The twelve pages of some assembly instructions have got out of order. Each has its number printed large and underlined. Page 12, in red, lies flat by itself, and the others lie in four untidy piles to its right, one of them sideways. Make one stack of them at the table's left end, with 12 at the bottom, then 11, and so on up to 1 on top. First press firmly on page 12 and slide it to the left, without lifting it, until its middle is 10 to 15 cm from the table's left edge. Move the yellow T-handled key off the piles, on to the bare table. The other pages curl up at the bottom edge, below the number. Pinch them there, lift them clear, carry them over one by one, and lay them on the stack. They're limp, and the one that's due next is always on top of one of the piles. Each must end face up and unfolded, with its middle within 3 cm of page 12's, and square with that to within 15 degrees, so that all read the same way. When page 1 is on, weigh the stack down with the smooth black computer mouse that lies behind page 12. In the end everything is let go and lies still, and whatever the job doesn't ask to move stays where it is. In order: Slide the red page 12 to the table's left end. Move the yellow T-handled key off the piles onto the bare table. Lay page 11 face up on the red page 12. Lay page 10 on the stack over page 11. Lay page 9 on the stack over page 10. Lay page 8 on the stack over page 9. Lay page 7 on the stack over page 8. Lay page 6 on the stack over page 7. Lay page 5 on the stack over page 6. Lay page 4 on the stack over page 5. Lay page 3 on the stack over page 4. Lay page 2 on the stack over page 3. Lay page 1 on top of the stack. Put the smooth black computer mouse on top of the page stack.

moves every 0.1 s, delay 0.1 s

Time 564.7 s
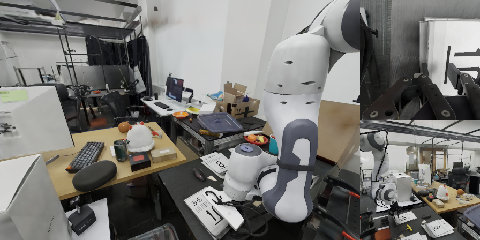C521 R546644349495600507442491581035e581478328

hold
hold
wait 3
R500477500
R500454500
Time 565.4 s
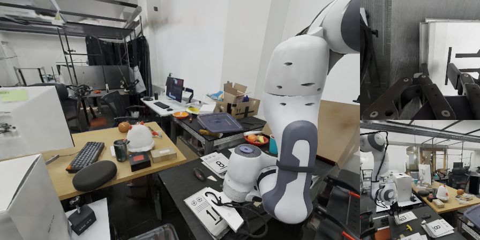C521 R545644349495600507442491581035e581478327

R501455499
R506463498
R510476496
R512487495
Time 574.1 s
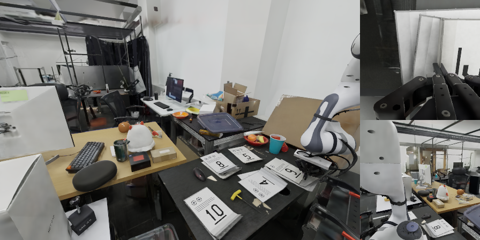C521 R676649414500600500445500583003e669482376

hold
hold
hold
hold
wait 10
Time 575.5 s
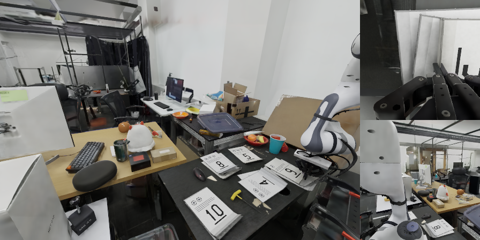C521 R676649414500600500445500583003e669482376

R500495499
R499490500
R498470501
R497451503
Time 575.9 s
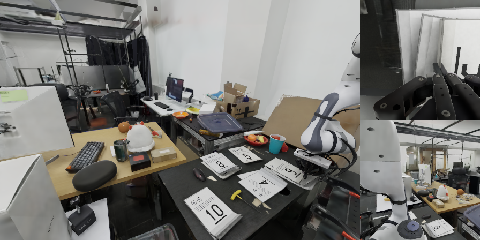C521 R676648414500600500445500583003e669480375

R494434504
R491423505
R488419505
R486419505
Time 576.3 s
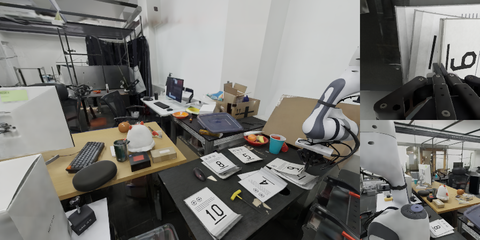C521 R676631418500600500445500583003e667467369

R485421506
R485423507
R481427506
R476429505502500501498
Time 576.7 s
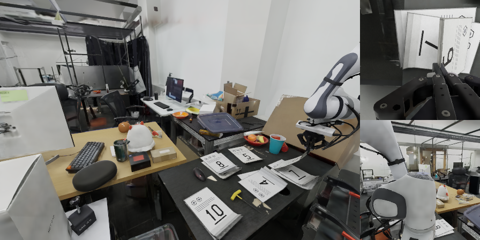C521 R673609421500600499445501583003e662450357

R466446499
R457462493
R453475489
R450487487501499502498
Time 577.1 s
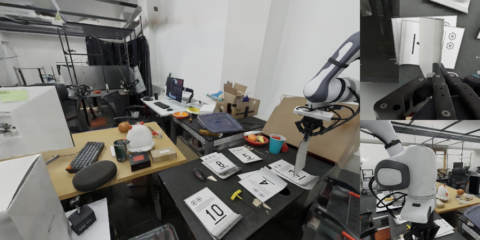C521 R664592422500600500445500583003e657441346

R450493487
R452497487
R452498487502500501498
R451499488503500501498
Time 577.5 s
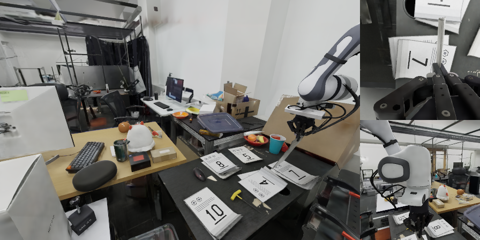C521 R650590417500600499444501583003e653438342

R451498489504499501498
R451498490504499501498
R452498490504499501498
R453498491504499502498
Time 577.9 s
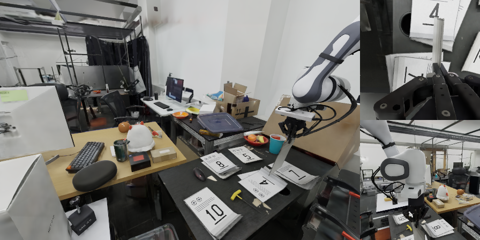C521 R635591412499600499444500583003e649437340

R452499491505499502498
R452499491505499502498
R451499491504499501498
R451499491504499501498
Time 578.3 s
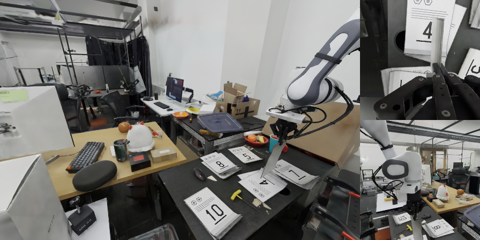C521 R622591408499600500444499583003e645437339

R450498491504499502498
R450499491504499502498
R450499491504499502498
R449500491504499502498
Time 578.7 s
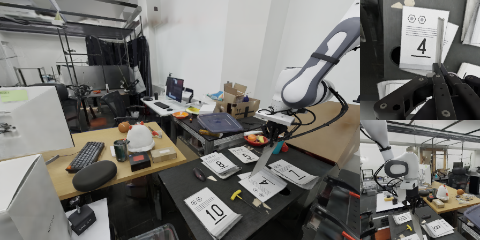C521 R608591404499600501443498582003e640436337

R449501492503499502498
R448502492503499503498
R447502494503500503498
R446503495503500503498
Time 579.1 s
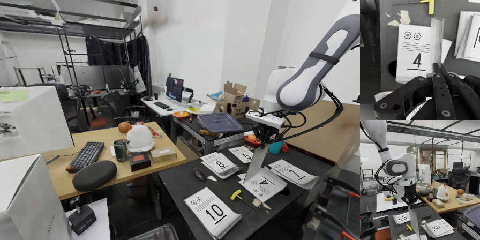C521 R595590398499600503443497582003e636437336

R444505496503499503498
R443506495502499503498
R443507495502499503498
R443507495502499502498
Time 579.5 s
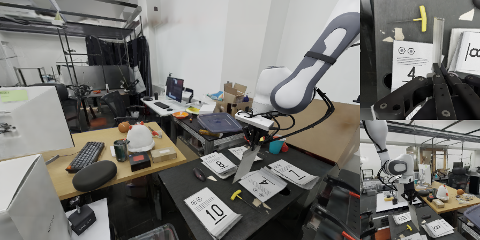C521 R581590394498600505443495582003e632437335

R443507494
R444507494
R445508494
R445508494501499502498
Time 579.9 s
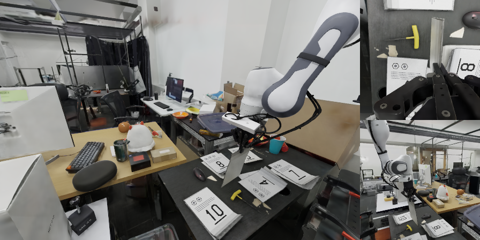C521 R566590390497600506442493581003e626439335

R446508495
R446510494
R445510493
R445511493
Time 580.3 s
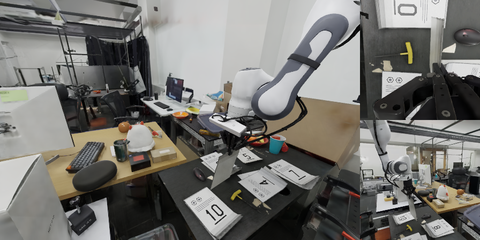C521 R552590386496600507442492581003e620442335

R444512493
R444513493
R445514494
R450520488
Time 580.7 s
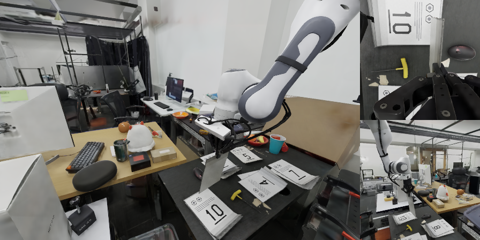C521 R538591382495600507442492581003e613446335

R455526483
R468524487
R485528485
R499531483
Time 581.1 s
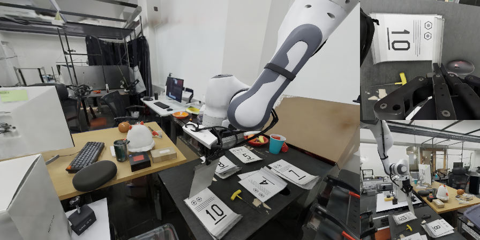C521 R529596375496600506442493581003e607450335

R508534480
R512537474
R514539472
R514540471
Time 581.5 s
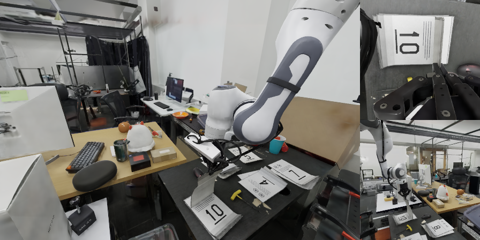C521 R532604369497600506442493581003e603453335

R513539473
R512540474501499503498
R512540475501499503498
R512541474
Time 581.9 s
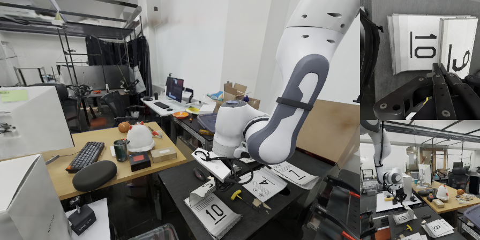C521 R538614361498600506442493581003e598456333

R510544476
R509546479
R506546483
R504545486
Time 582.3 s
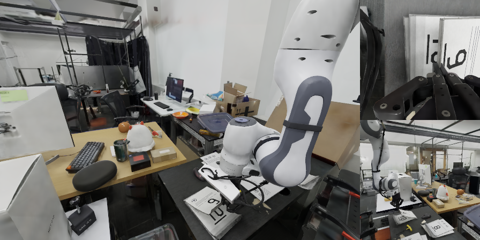C521 R543626354497600507442493581003e591462330

R502541490
R498538493
R495533496501500503498
R493529498501500503498
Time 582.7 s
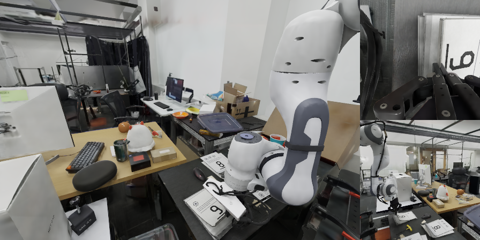C521 R547636350498600506441493581003e586470329

R492524499501500503498
R492520500501500503498
R491516500501500503498
R491513501501501503498
